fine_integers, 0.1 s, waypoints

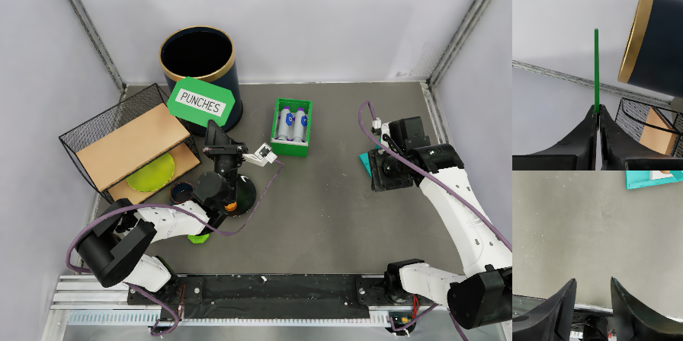R 237 -264 178, 42 8 -90, 17 -99 0, 37. L 346 157 292, 96 -4 27, 27 -10 -96, 4. Camera -157 31 965, 48 3 -87, 1 -100 -3
23746,-26379,17804,-30151,-2598,-6766,3723,34611,15740,29245,-10419,9942,-14370,395

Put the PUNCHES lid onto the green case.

23685,-26401,17759,-30087,-2711,-6829,3727,35640,11748,29245,-9114,10780,-16077,0
